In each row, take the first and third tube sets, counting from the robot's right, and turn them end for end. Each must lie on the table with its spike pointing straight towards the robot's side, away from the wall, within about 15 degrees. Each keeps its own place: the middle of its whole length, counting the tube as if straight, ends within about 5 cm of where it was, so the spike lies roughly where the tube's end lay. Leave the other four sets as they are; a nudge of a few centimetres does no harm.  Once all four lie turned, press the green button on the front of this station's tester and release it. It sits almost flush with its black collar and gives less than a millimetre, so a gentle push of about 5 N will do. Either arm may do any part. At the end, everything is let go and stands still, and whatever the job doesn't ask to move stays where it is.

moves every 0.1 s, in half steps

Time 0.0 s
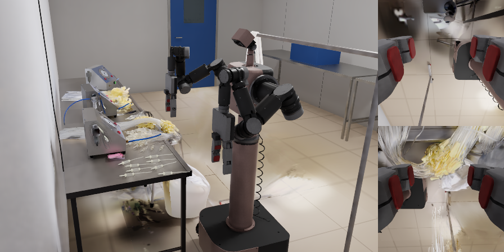C520 R470678804496600500471499596105e488626831 L537677602499600500469499595105e565624589 E500548

B504498492
B509496487
B513494484
B516492481
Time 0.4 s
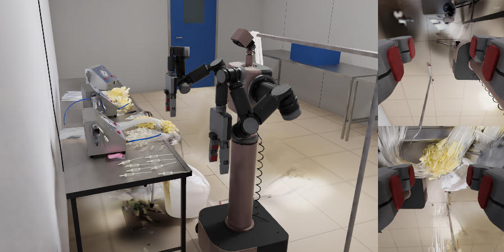C520 R469678806496600500472499596104e488626833 L533677603499600500471499596106e561624589 E500548

B517491480
B517491480
B517491480
B517491479
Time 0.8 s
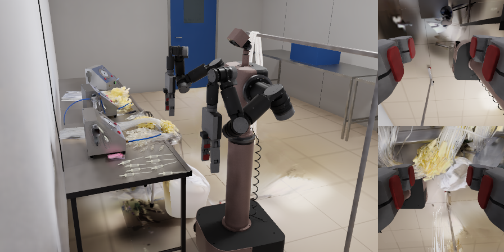C520 R467678811496600500476499597104e487626837 L523677606499600500474499597106e551624591 E500548

B517491479
B517491479
B517491479
B517491479
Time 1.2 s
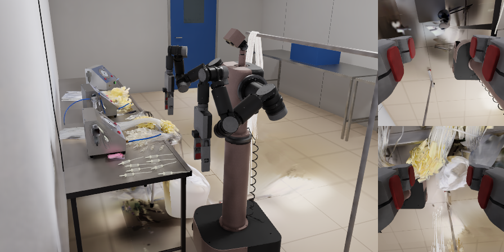C520 R466678817496600500480499598104e486626841 L514677609499600500478499598106e541624593 E500548

B518491480
B518491480
B518491480
B517491479
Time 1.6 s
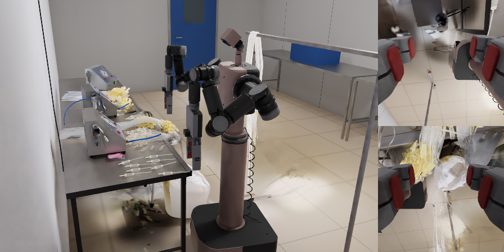C520 R464678822496600501484499599104e486626846 L504677613499600501482499598106e531624595 E500548

B517491479
B517491479
B517491479
B517491480
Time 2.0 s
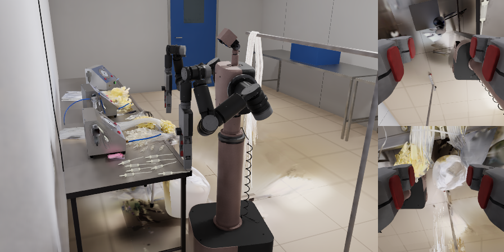C520 R463678827496600501488499599104e486626850 L495677617499600501486499599106e521624598 E500548

B517491480
B517491480
B518491479
B518491479
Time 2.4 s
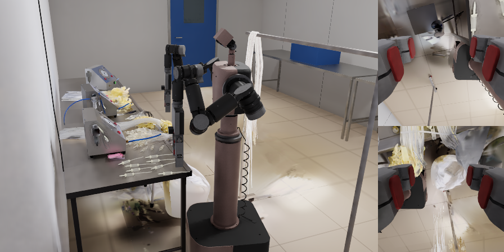C520 R462678833496600501491499600104e485626855 L486677621499600501490499599106e511624602 E500548

B518491479
B518491479
B517492480
B517492480
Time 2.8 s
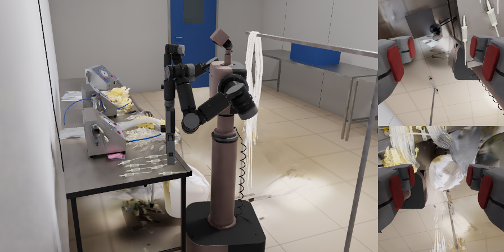C520 R461678838496600501495499600104e486626859 L477677625499600501493499600106e501624605 E500548

B517492479
B517491479
B517491479
B518491479
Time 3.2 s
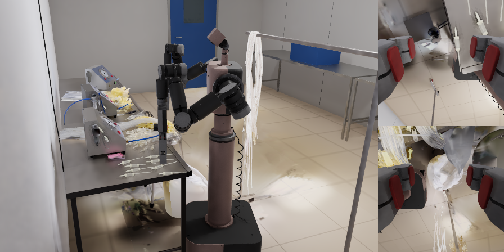C520 R461678843496600501499499600104e486626863 L469677630499600501497499600106e493624609 E500548

B518491480
B518491480
B518491480
B517492480
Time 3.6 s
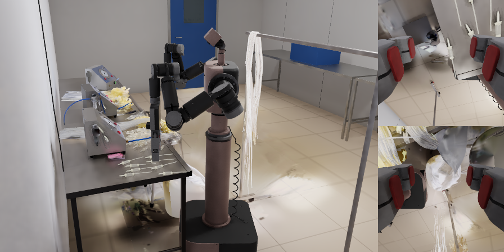C520 R460678849497600501503499600104e486626868 L460677635499600501501499600106e483624613 E500548

B517492479
B517492479
B513494485
B509496490
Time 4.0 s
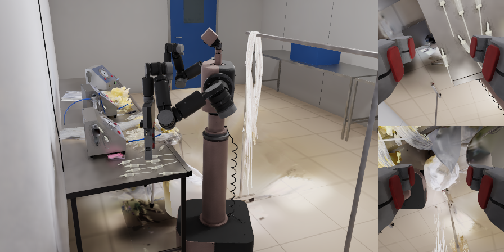C520 R460678854497600501506499600104e487626872 L452677641499600501505499600106e474624617 E500548

B505498495
hold
hold
hold
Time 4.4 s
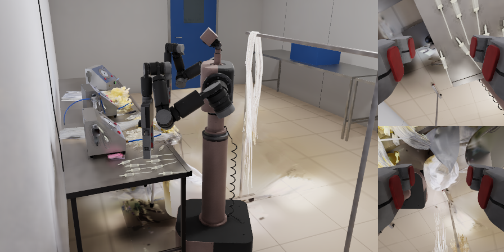C520 R461678854497600501507499600104e488626873 L450677641499600501506499600106e472624619 E500548

hold
L507512514500484500500
L514522529500468500500
Re512484529 L523538547498454496500e502512498
Re516476537 L529548560498444492500e502510496
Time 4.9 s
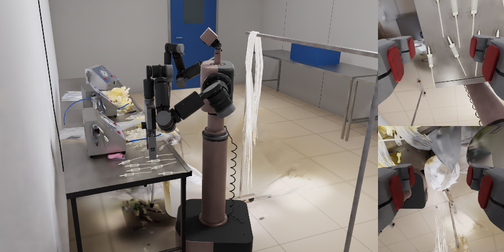C520 R460678853496600501506500600104e488625875 L453681649500600501482499598106e472626619 E500548

R502500506 L533552560496442492500
R500500500500500500505 L531552562496440494500
R500502498500500500505e516474533 L525542551496452496500e497516516
Re518470541 L520530537498464498500e498506506
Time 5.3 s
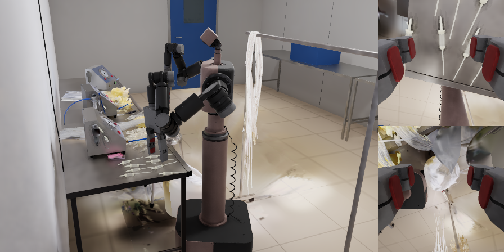C520 R460678854496600501507499600106e490622879 L460692662505600500440503580106e472631624 E500548

R502500506 L509514516498482500500
L502504504
hold
hold
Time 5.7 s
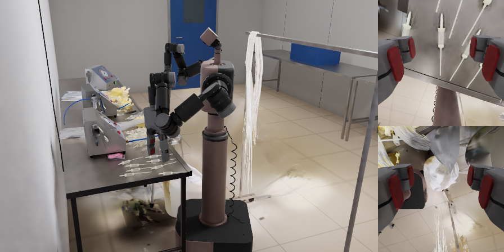C520 R461678854496600501507499600106e491621880 L460693663505600499436504577106e472631624 E500548

hold
hold
hold
hold
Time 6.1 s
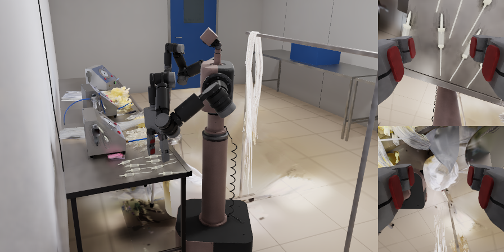C520 R461678854496600502507499600106e491620881 L460693663505600499436504577106e472631624 E500548

hold
L498504494500502500460
L493508488502504500460
L493514486502504502464
L493516486500504504471
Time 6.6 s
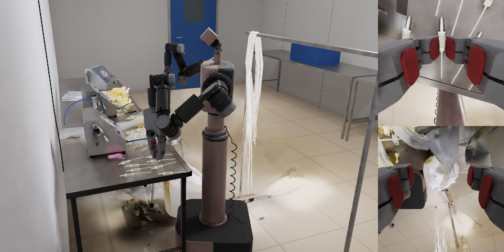C520 R461678855496600502507499600106e491620881 L459695661504600500438503578019e473633622 E500548

L495526490500502504512
L498536494502500504500
L500538496500500504500
L502534498500500504500
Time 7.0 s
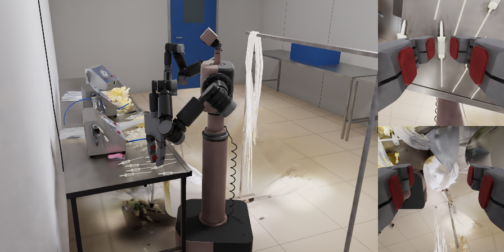C520 R461678854496600502507499600106e491620881 L458701660501600500439500579034e476638620 E500548

L502528500e513512483
L504526498e509506485
L502518496
L500512500500500498505
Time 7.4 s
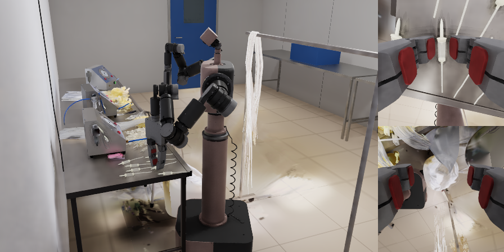C520 R461678855496600502507499600106e491620881 L458707660500600501439499579033e478641617 E500548

L500508500500500500481
L502506500500500500477
L502506500
L500506500
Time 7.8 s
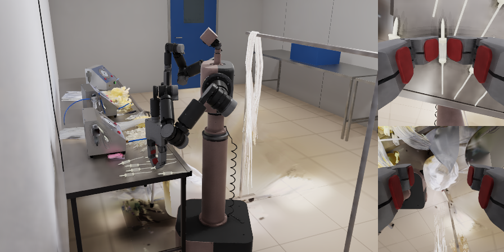C520 R461678855496600502507499600106e491620881 L458708660500600501439499579010e479642617 E500548

L500504500
L500504500
Le500490492
Le497488490
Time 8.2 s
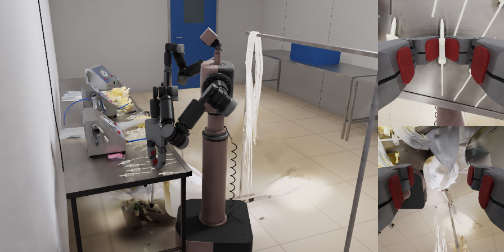C520 R461678855496600502507499600106e491620881 L458709660500600501439499579009e479641616 E500548

L500494498
L500490498
L500480500
L500468500
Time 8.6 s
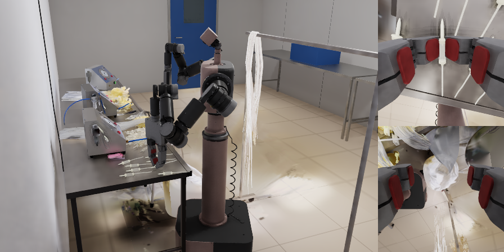C520 R461678855496600502507499600106e491620881 L459706660500600501439499579010e478639616 E500548

L498466502
L498470502500500498500
L498478500
L498486500
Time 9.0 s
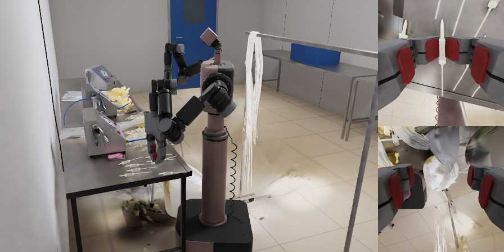C520 R461678855496600502507499600106e491620881 L458700660501600501439500580010e476635617 E500548

L498494500
Le496486494
Le498486494
hold
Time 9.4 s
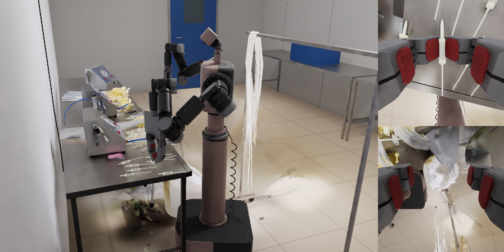C520 R461678855496600502507499600106e491620881 L458699660501600501439500580009e475633616 E500548

hold
hold
L502500502498512498500
L506500504498524496500
L510500507500552496500
